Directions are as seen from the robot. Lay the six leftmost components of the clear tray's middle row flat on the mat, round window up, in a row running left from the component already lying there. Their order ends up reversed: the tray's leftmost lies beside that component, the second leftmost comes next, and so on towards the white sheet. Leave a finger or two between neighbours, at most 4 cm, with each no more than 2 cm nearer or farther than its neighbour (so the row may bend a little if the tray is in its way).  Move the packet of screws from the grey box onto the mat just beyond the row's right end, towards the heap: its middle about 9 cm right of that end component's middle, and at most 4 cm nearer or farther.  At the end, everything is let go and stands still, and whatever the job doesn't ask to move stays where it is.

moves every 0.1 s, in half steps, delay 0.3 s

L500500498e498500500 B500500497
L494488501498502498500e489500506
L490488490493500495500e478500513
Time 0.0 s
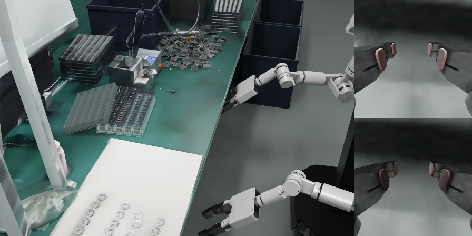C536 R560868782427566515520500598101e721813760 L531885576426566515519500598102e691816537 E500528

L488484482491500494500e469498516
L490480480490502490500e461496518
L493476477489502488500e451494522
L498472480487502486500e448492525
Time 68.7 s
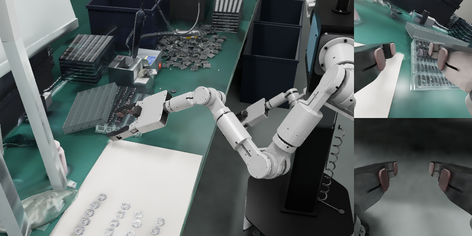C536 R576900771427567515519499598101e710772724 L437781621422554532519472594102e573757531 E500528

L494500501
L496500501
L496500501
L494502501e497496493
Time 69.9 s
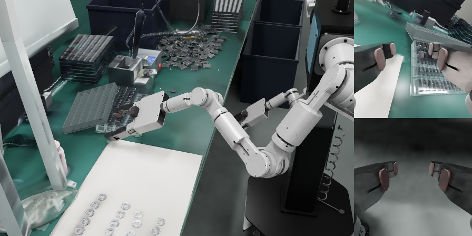C536 R576900771427567515519499598101e710772724 L434781621422553532519471594102e572755531 E500528

hold
L500502500
L502504500
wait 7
L498498498
L498500500
hold
hold
hold
hold
hold
hold
L500498500
L502498500
hold
hold
hold
L498500500
hold
hold
hold
hold
hold
hold
L500492500
L500484500
L502482500
L502482500
L504484497
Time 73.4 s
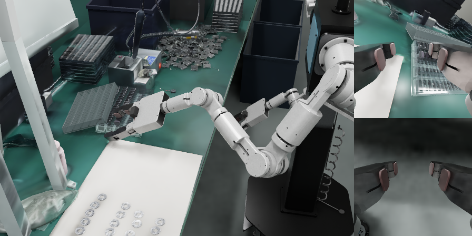C536 R576900771427567515519499598101e710772724 L434781621422554531518472594102e572755531 E500528

L508482500
L510486500
L510486498
L506492499
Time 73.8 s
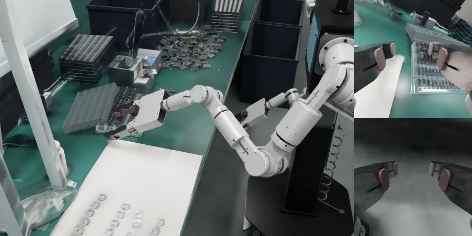C536 R576900771427567515519499598101e710772724 L435778621422554531518472594102e571754530 E500528

hold
hold
hold
L502500500
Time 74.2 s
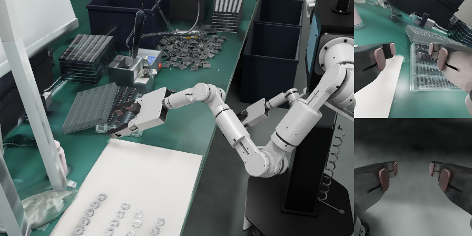C536 R576900771427567515519499598101e710772724 L436777621422554531518472594102e571754530 E500528

L506504499
L506506499
L506506501
L506504499
L506502499
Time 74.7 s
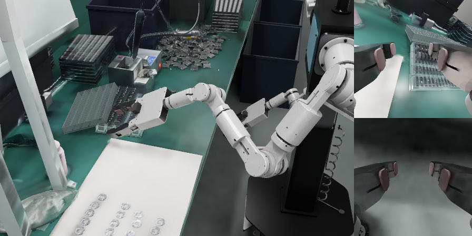C536 R576900771427567515519499598101e710772724 L437777621422554532519472594102e571755530 E500528

L504504499
L502504500
L502504500
L502504500
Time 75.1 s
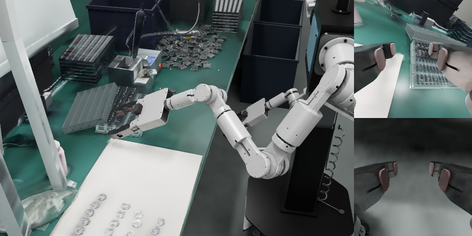C536 R576900771427567515519499598101e710772724 L438778621422554532519472594102e572755529 E500528

L502506500
L502504500
L502504500
L500506500
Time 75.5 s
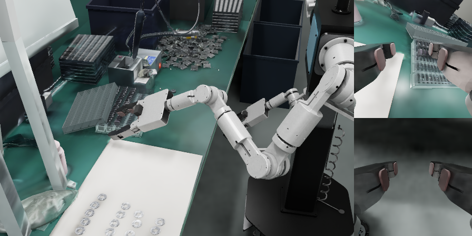C536 R576900771427567515519499598101e710772724 L438779620422554531519472594102e573756529 E500528

L500506500e500498490
Le500496488
hold
hold
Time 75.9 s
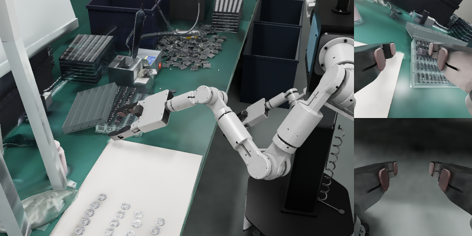C536 R576900771427567515519499598101e710772724 L439780621422554532519472594102e573756529 E500528

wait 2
L498500500
L494500501
L494500503
hold
L496498499
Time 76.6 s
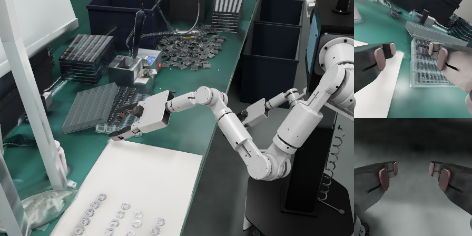C536 R576900771427567515519499598101e710772724 L438781621422554532519472594102e573756528 E500528

L494498499
L496498501
hold
hold
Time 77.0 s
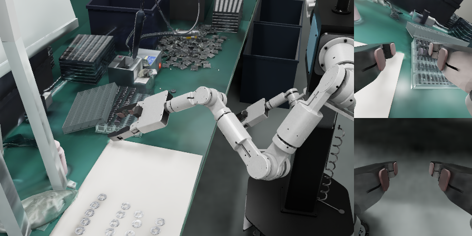C536 R576900771427567515519499598101e710772724 L437780620422554531519472594102e572755528 E500528

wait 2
L496498501
L494498501
hold
L496500501
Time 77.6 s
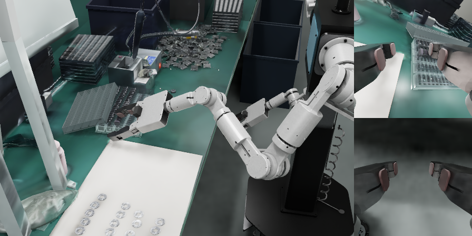C536 R576900771427567515519499598101e710772724 L437780621422554531519472594102e572755528 E500528

L496498501
L496498501
hold
hold
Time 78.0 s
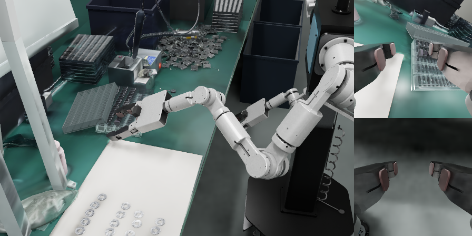C536 R576900771427567515519499598101e710772724 L436780621422554532519472594102e572755529 E500528

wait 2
L500494500
L500488500
L500484500
L502484500
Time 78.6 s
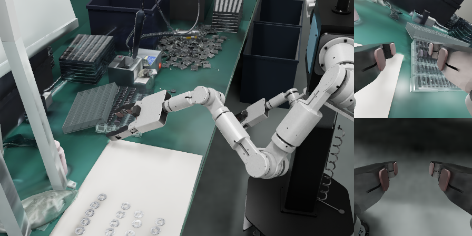C536 R576900771427567515519499598101e710772724 L436780621422554532519472594102e571754529 E500528

L504486499
L504486499
L502492500
hold
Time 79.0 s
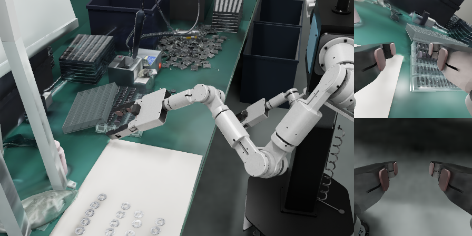C536 R576900771427567515519499598101e710772724 L436777621422554531518472594102e570754529 E500528

hold
hold
L502504500504500499500
L502508500506500499500
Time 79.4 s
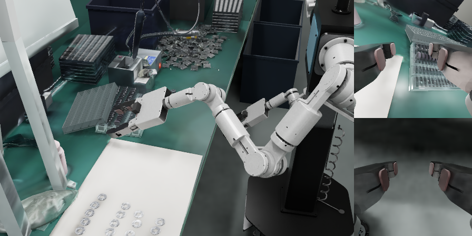C536 R576900771427567515519499598101e710772724 L436777621422554531518472594102e570754529 E500528

L502508500506500499500
L502510500506500499500
L502508498
L502508498504500499500
L502506500
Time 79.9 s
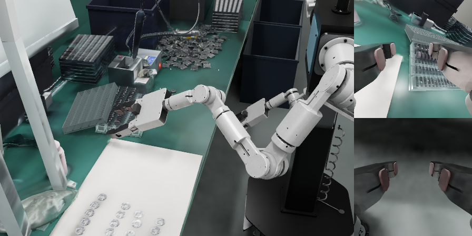C536 R576900771427567515519499598101e710772724 L436778621422553534519468593102e572755528 E500528

L502506500504500499500
L500504500
L500506498
L502506500
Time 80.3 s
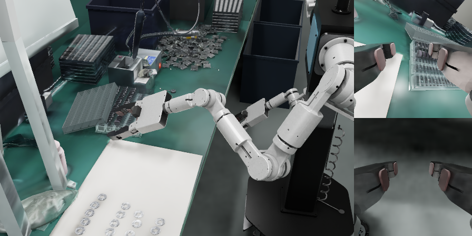C536 R576900771427567515519499598101e710772724 L437779621422552536519466592102e573756527 E500528

L502506500
L502504500
L500502500e496494493
L500504500e496494493
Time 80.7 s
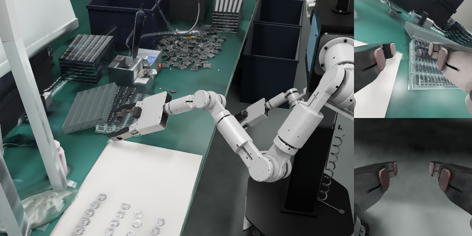C536 R576900771427567515519499598101e710772724 L437780621423552536519465592102e574756526 E500528

L500504498
L500506498
L500504500
hold
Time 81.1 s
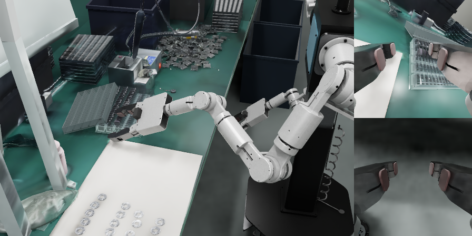C536 R576900771427567515519499598101e710772724 L437781621423552536519465592102e574756525 E500528

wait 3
L500500502
L501502504
hold
L501500504
L501500506
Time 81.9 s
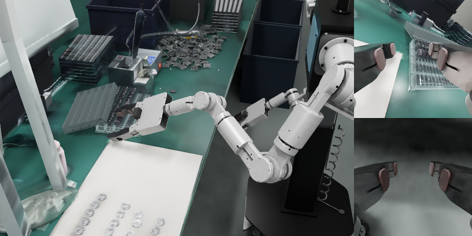C536 R576900771427567515519499598101e710772724 L437781621422552536519465592102e574756525 E500528

L501502504
hold
hold
hold
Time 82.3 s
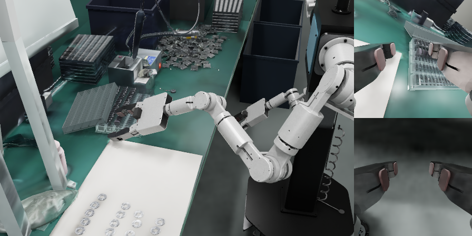C536 R576900771427567515519499598101e710772724 L437781622422552536519465592102e574757526 E500528

hold
L502500502
hold
L502502500
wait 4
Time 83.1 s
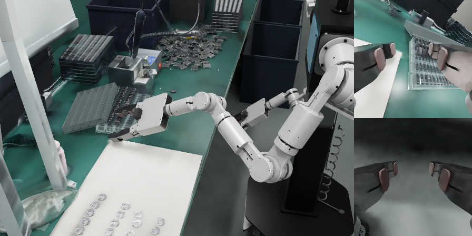C536 R576900771427567515519499598101e710772724 L437782622423552536519465592102e574757526 E500528

hold
L498500500
L496500501
L494498501
hold
L496500501
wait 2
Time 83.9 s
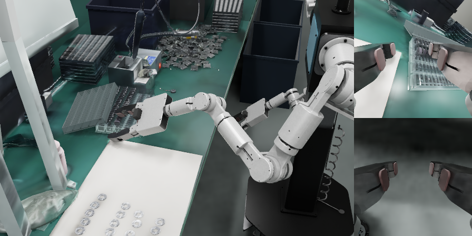C536 R576900771427567515519499598101e710772724 L437782622422552536519464591102e574757526 E500528

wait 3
L496498501
L494498501
L496498501
L496498501
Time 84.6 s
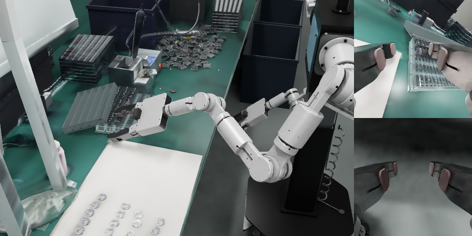C536 R576900771427567515519499598101e710772724 L436782623422552536519464591102e574757526 E500528

L496498501
hold
hold
hold
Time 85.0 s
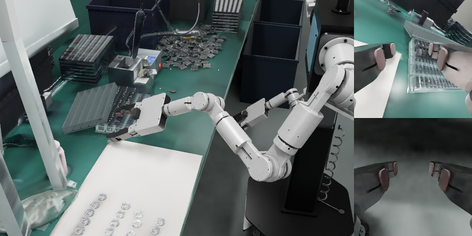C536 R576900771427567515519499598101e710772724 L436782623422552536519464592102e574756527 E500528

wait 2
L498492500
L498488498
L499482496
L501480494
L501484494
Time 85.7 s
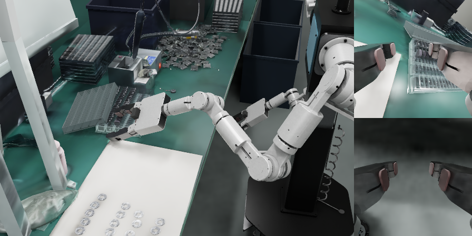C536 R576900771427567515519499598101e710772724 L435781623423552536519464592102e573756527 E500528

L501486496
L502492498
hold
hold
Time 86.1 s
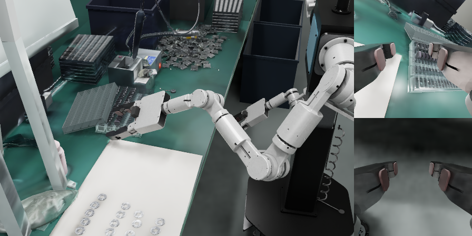C536 R576900771427567515519499598101e710772724 L436779621423553536518465592102e572755526 E500528

hold
L504504501
L509508502
L511512504
L509510502
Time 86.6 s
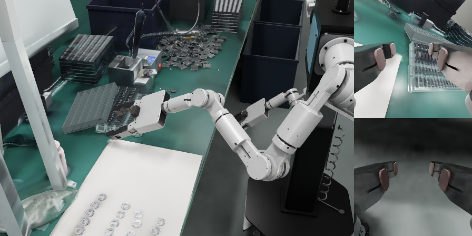C536 R576900771427567515519499598101e710772724 L436778621423552536519465592102e572755526 E500528

L505508503
L505510503
L504510501
L502506502
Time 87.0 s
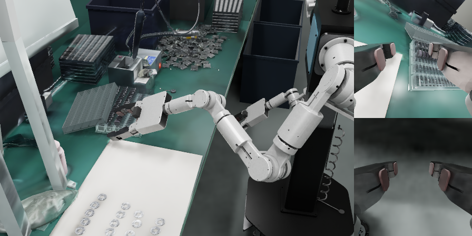C536 R576900771427567515519499598101e710772724 L437780621422552535518465592102e573756526 E500528

L500506502
L500506500
L500506500
L500506500
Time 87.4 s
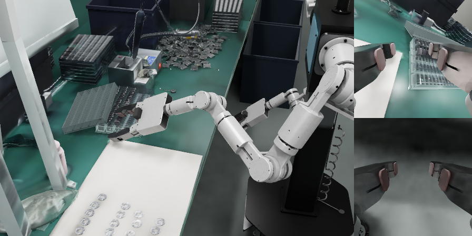C536 R576900771427567515519499598101e710772724 L437781622422552536519465592102e574757526 E500528

L498504500
L496502501e493492493
L494500501e491490494
hold
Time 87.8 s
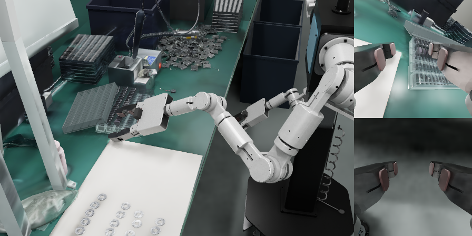C536 R576900771427567515519499598101e710772724 L437782622422552536519464592102e574757526 E500528

L496500501
L496500501
L496500501
hold
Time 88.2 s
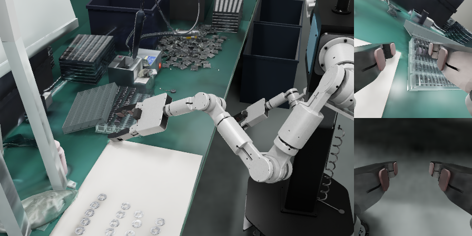C536 R576900771427567515519499598101e710772724 L437782623422552536519464591102e574756525 E500528

L496500501
L494500501
L494500501
hold
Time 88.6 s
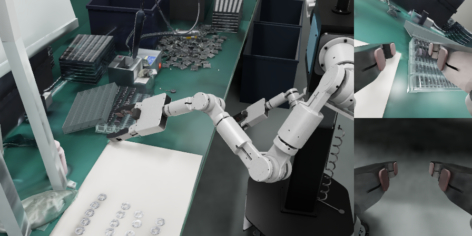C536 R576900771427567515519499598101e710772724 L436782623422552536519464591102e573756525 E500528

hold
hold
hold
hold
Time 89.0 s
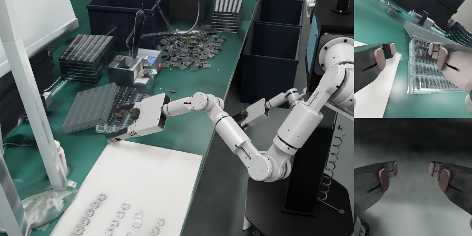C536 R576900771427567515519499598101e710772724 L435782623422552536519464591102e573755526 E500528

L498500500
L496500501
L496500501
L496500501
L494500501
L494498501
L496500501
L496500501
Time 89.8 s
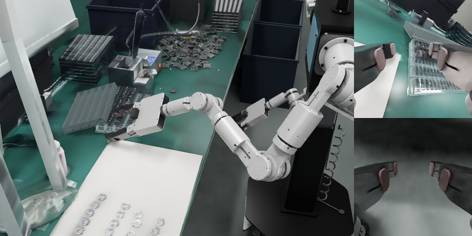C536 R576900771427567515519499598101e710772724 L434782623422552536519464591102e572755526 E500528

hold
hold
hold
hold
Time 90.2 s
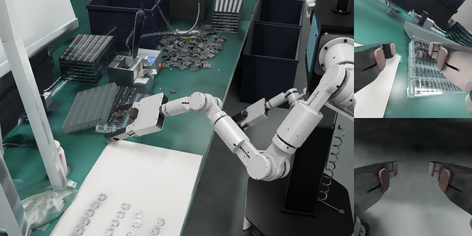C536 R576900771427567515519499598101e710772724 L433782623422552536519464591102e572754526 E500528

L498494500
L498488500
L500482498
L501480496
L505482493
L508480490
